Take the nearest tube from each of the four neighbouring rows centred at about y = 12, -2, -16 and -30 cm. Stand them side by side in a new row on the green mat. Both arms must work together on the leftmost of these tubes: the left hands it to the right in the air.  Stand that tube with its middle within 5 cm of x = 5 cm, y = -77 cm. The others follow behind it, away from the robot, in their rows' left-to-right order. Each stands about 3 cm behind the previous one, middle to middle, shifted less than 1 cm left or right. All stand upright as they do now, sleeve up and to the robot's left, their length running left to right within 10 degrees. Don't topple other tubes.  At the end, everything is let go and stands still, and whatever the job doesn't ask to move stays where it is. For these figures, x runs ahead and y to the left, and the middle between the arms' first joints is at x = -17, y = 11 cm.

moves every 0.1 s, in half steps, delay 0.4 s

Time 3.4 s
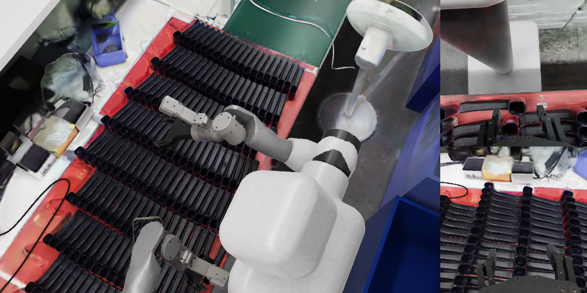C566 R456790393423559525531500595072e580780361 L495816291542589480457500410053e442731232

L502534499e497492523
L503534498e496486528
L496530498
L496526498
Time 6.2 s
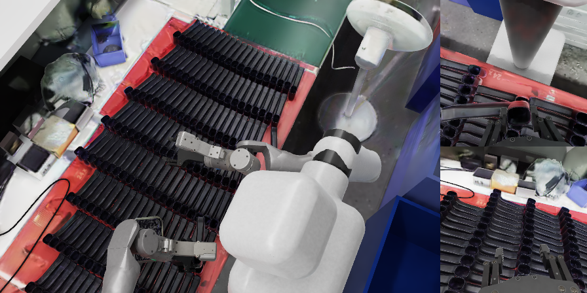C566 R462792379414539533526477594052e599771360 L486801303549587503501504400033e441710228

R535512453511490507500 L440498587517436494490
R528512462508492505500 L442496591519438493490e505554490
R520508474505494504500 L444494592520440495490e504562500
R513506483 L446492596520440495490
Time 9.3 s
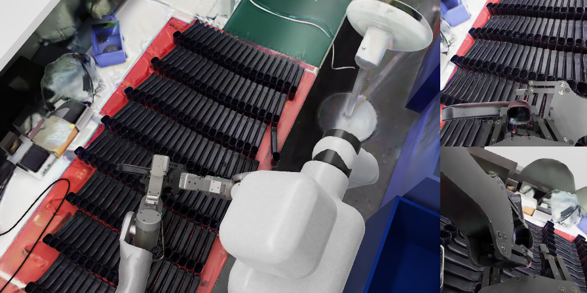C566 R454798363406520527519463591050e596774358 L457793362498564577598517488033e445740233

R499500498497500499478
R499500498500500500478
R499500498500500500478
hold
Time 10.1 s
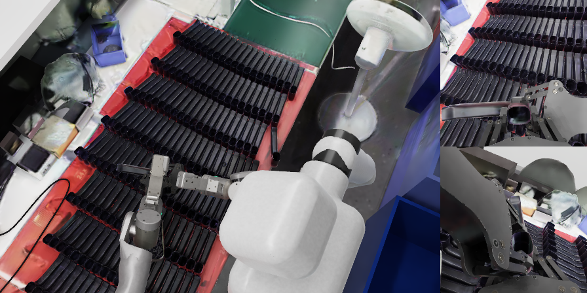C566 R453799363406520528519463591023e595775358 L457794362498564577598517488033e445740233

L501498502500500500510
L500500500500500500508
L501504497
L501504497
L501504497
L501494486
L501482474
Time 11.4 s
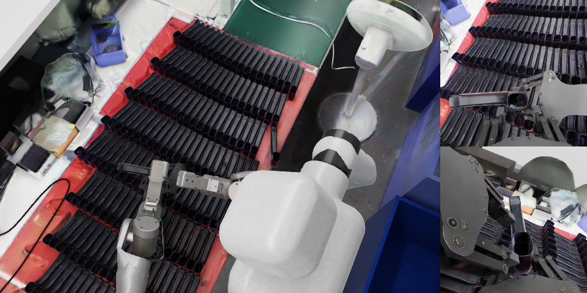C566 R454799365407521530521465591023e595775356 L457789354499564577598517487042e445737225

R589520612482552497490 L407484388487512510500
R591518609483552499490 L409482387487512513500
R595518604485552498490 L419482392486510511500
R597514603485550498490 L428482399486510511500
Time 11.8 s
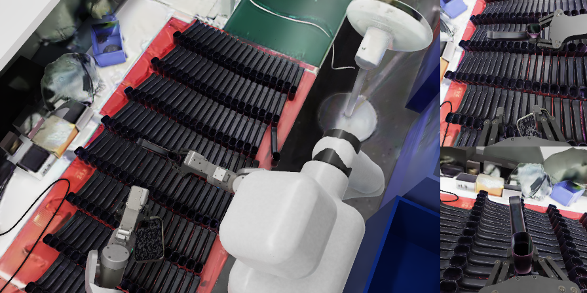C566 R466803383419528552546475585023e599774349 L444784333505569572594521474042e449727207

R599512599486550499490 L448486429489506509500
R604508599487550501490 L465490453494502506500
R605508593487550501490e483508487 L486496480e508506493
R608504594489550502490e480510502 L490500492
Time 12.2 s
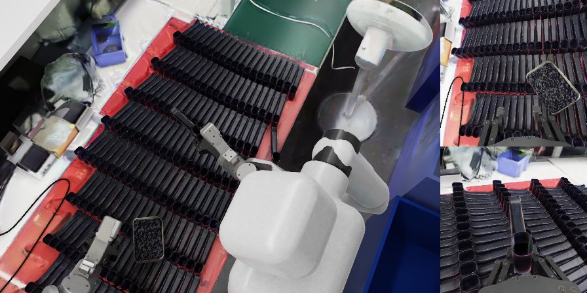C566 R485807405443537574574484565023e600774338 L428781311507576564589524462042e455720196

R607502589492546502490
R614504585489548502490
R620504579488550503490
R619500578491548505490e478512525
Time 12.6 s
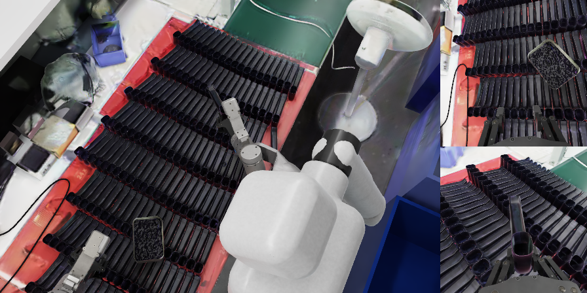C566 R506810424473546584593489536023e597775332 L422779303505579561587526459042e458719192

R623500573491548508490e483510534
R623494573492546507490
R618492564493544509490
R610494555493540509490
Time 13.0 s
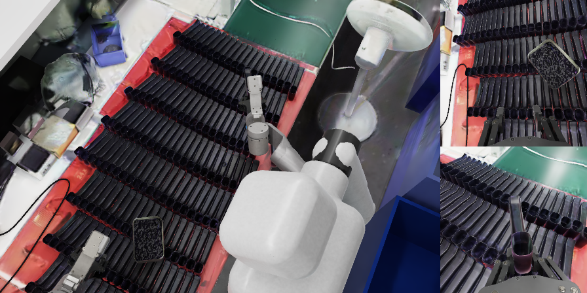C566 R530812440501553585600493503023e590778332 L422779303505579561588526459042e458719192

R578496537495528508490
R550494526497518507490
R522498513499508503490
R509496507
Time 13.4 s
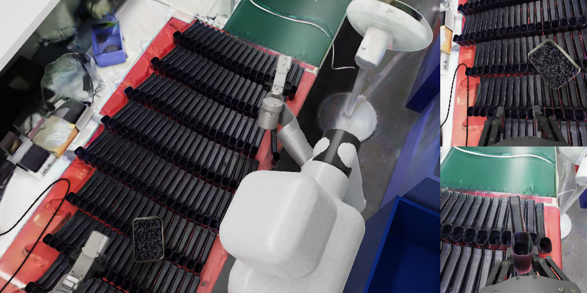C566 R554812453524559577596498472023e586781337 L422779303505579561588526459042e458719192

hold
hold
hold
R509502518
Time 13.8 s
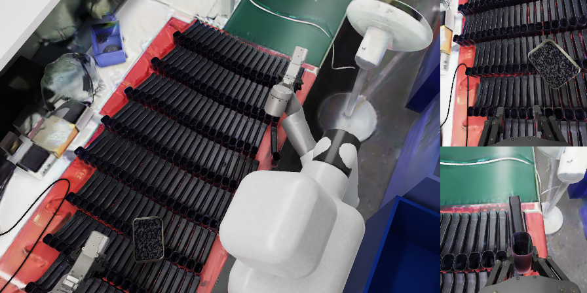C566 R563811457531562573592500461023e583782340 L422779303505579561588526459042e458719192

R520504533
R538508556498502501490
R548512572
R557514587
R561522594497502499490
R564526595e500484574
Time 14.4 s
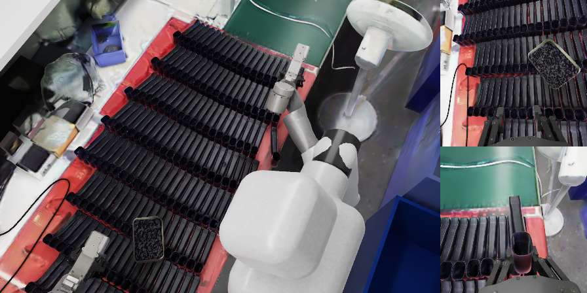C566 R565812462530562573592500461023e583781344 L422779303505579561588526459042e458719192

R564530595498502501490e500478574
R558542584
R555548576497502502490
R537554550
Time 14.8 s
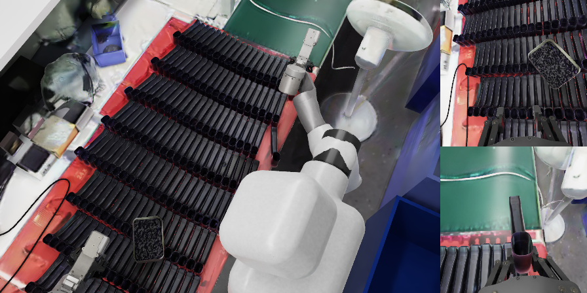C566 R576816479530563572592500461023e585779357 L422779303505579561588526459042e458719192

R519550528
R505550509
R501544502
R499540498
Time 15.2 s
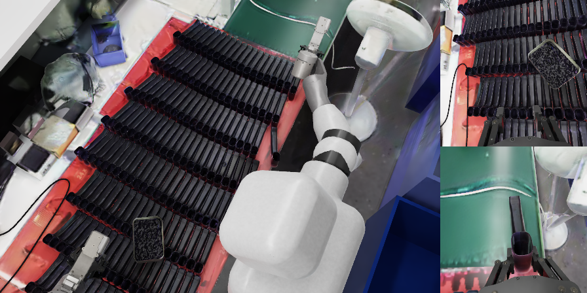C566 R587825496529564571592501461023e585774370 L422779303505579561588526459042e458719192

R499538494
R500528496
R500524496
R500518496
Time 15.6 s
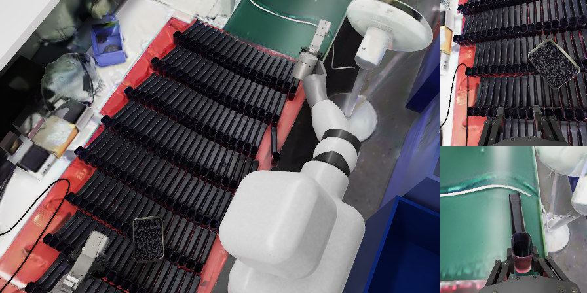C566 R588833499530564571592501460023e584773374 L422779303505579561588526459042e458719192

R500516496
R500512496499500498517
R500508496499500498517
R498506497498500501515
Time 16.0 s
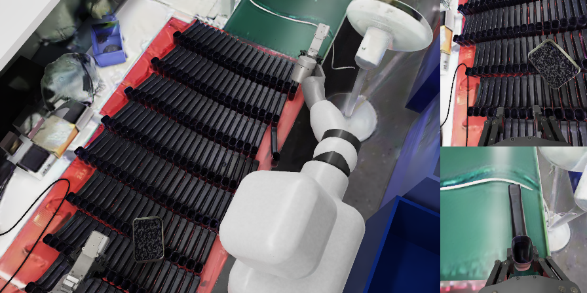C566 R588837499530564571592501460023e582773375 L422779303505579561588526459042e458719192

R498504497
R499504498
hold
hold
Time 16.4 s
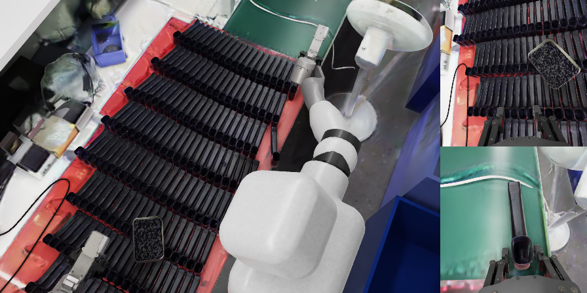C566 R588838498530564571592501460038e582773375 L422779303505579561588526459042e458719192

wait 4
R497488490
R493476481
R477450474501494497500
R463430469502490496500
R430418481506478494500
R406418491505468492500
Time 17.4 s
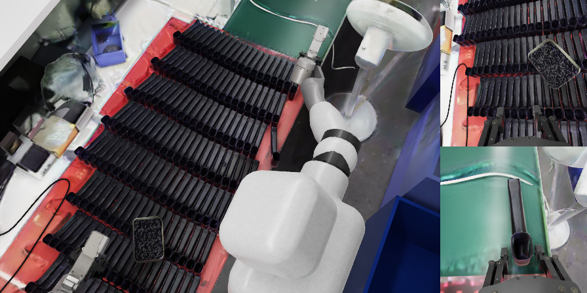C566 R588837497530565570592501460039e583773373 L422779303505579561588526459042e458719192

R384426497503458486500
R374434501501452483500
R369446495501448478500
R367454489500446477500
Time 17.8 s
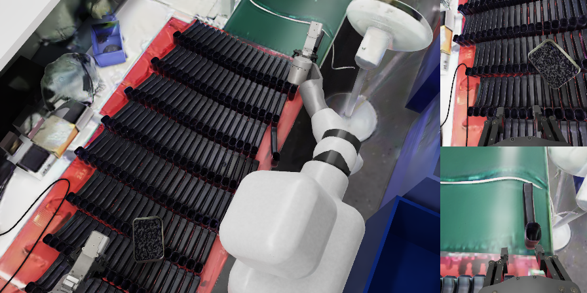C566 R577824492524563574596499470039e586775367 L422779303505579561588526459042e458719192

R364468476498444473500
R366472471499444471500
R366484459498444469506
R367488454498444469506
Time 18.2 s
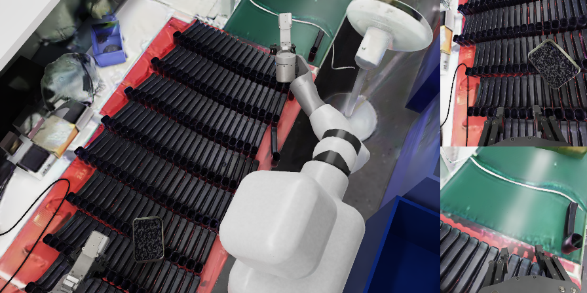C566 R552813491505562578599487504039e590772370 L422779303505579561588526459042e458719192

R370492443497442472505
R373494436497442472500
R382500424495444473500
R388502418495444473500
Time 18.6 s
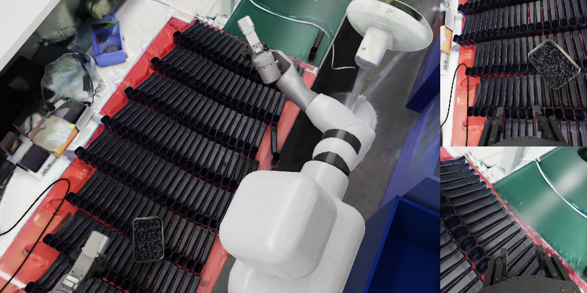C566 R525809484487565575585468542042e592765380 L422779303505579561588526459042e458719192

R396504409494444475500
R402502403494446478500
R413502394491446482500e468444547
R419502388491446485500e465448542
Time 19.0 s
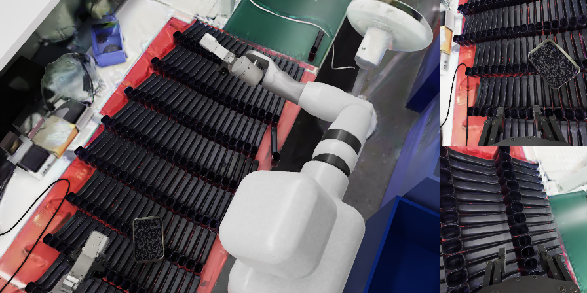C566 R500809470472572563554457572045e590755392 L422779303505579561588526459042e458719192

R434502383491448485506
R442500376488450484506
R453500372486450485500
R459498370486448485500
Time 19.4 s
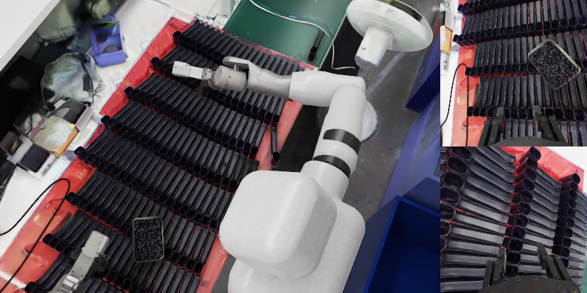C566 R481811448462581545516458589045e584746401 L422779303505579561588526459042e458719192

R472500368486446485500
R480498365487446487500
R492500362487442487500
R500500360486438485500
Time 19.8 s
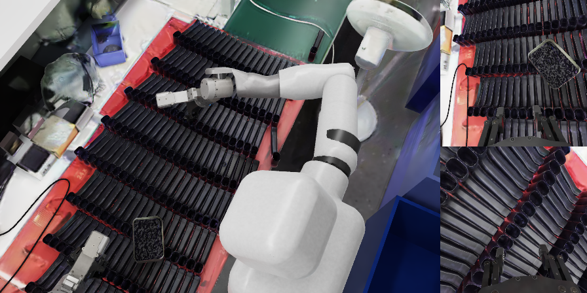C566 R471813422460589521477468592051e576740406 L422779303505579561588526459042e458719192

R513498366490436483500
R518496370491434485500
R526496380492434486500
R533498389494434487500
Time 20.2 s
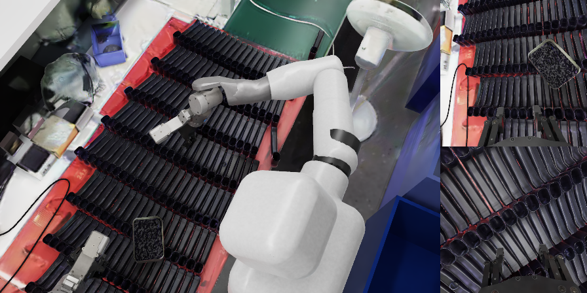C566 R468813394466594496439482577051e568737409 L422779303505579561588526459042e458719192

R541498398496432486500
R543498404496432486500
R546500414499432487500e431478495
R550502421499432487500e428472492
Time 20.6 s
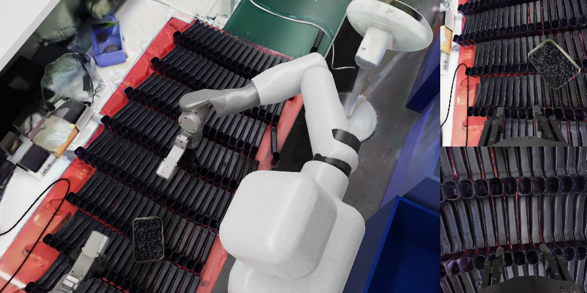C566 R473813369484596477409495542051e558736409 L422779303505579561588526459042e458719192

R553502433502432487500
R552504436502432487500
R556508438501432486500
R559510446502432485500
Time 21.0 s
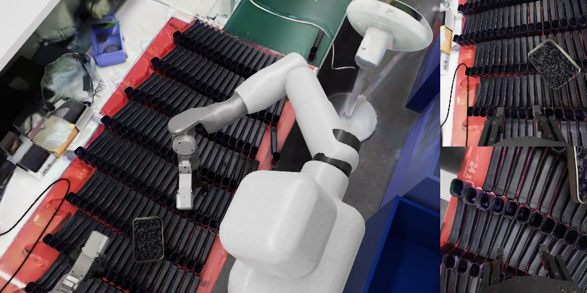C566 R482812349507596472400505493051e545734407 L422779303505579561588526459042e458719192

R560516457504432484500e402452454
R560518459504432484500
R551518469505440485500
R549518473503448486500e430478437
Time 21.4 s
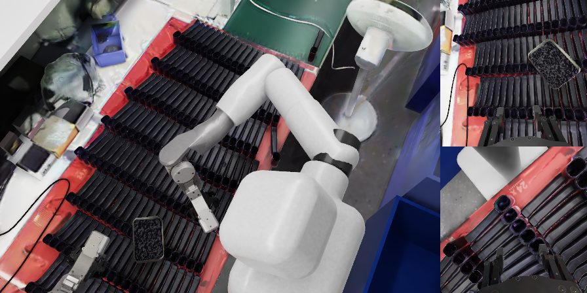C566 R494813336528594481416514447051e530730402 L422779303505579561588526459042e458719192

R536516483504462491500
R526512489503472493500
R515508493502486496500e477486474
R508504498e486484485
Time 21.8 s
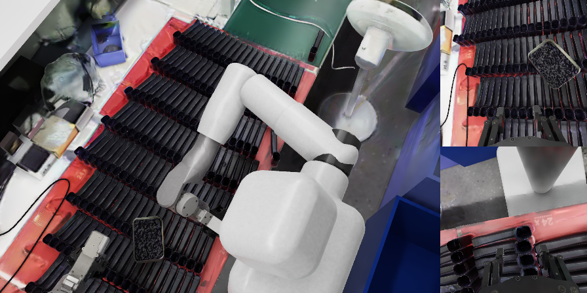C566 R505816327543590498450523417051e513724392 L422779303505579561588526459042e458719192

R499502505
R500502504
hold
hold
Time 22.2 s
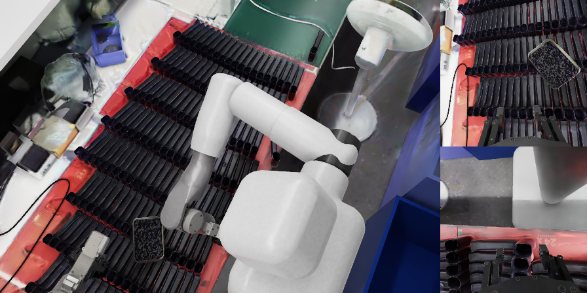C566 R510818325547588507465526410051e506722385 L422779303505579561588526459042e458719192

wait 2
R497512507501498502500
R495522510500496504500
R497532507502496503500e483482480
R501536502502496503500e475478471
R497534507503496505500
R499534505503500505500
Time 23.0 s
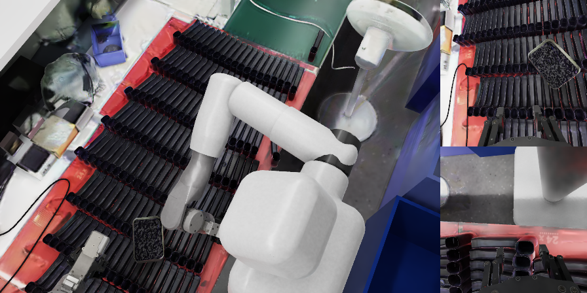C566 R509820326545589508466526410051e505721384 L422779303505579561588526459042e458719192

R501532502e488500479
R503530498501500502500e487500478
R499516503504498502460
R501504502503500501460
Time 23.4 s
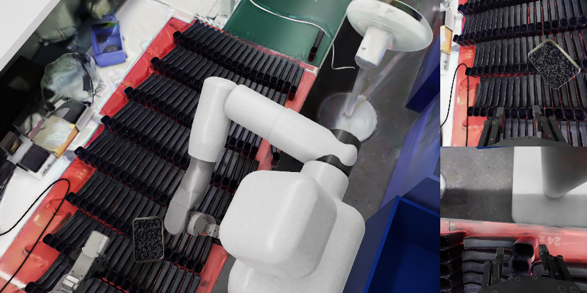C566 R508826327542590510467525409051e502719380 L422779303505579561588526459042e458719192

R502500499500500500461
R502500499500500500464
R502500499500500500464
R502500499500500500464
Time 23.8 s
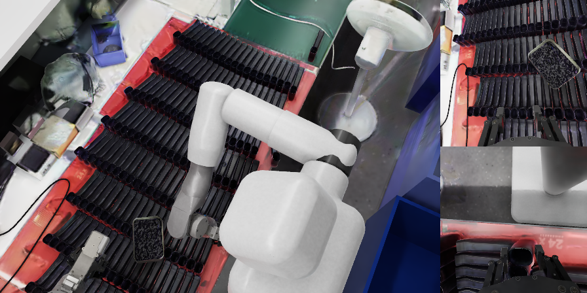C566 R509831327541591511466526410038e500720378 L422779303505579561588526459042e458719192

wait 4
R500486500
R500472500
R496444500499500498490
R496424500498500497490
R488418531e516418523
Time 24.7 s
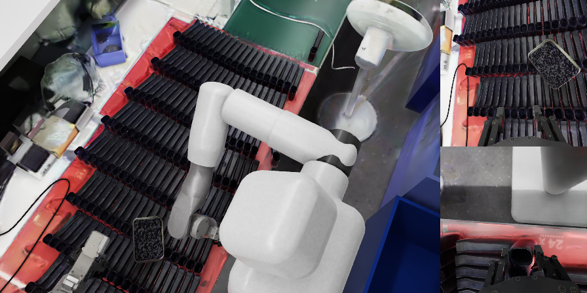C566 R509831327541591511466526410037e500719378 L422779303505579561588526459042e458719192

R487422559496500500490e530404534
R482452606498500504490
R484482633
R493500644500502504490
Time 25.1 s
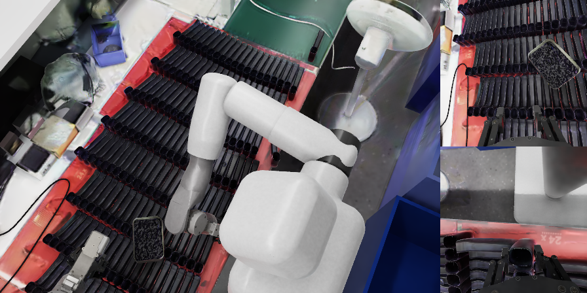C566 R510819327543590510467526409037e503712381 L422779303505579561588526459042e458719192

R495506643500502507490
R499506643501504509490
R500504644503504510490
R505502644505506509490e605522558
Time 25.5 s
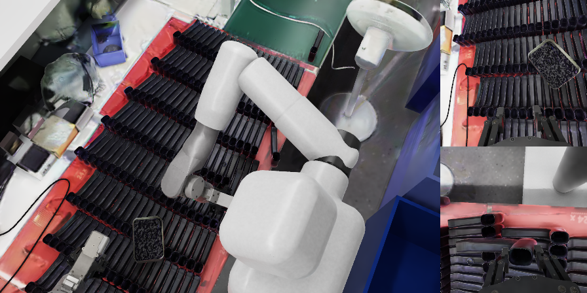C566 R507812352541591509468523408037e515699393 L422779303505579561588526459042e458719192

R507502643506506510490e611534552
R512504637504508511490
R517502637506508510490
R523500640511510510490
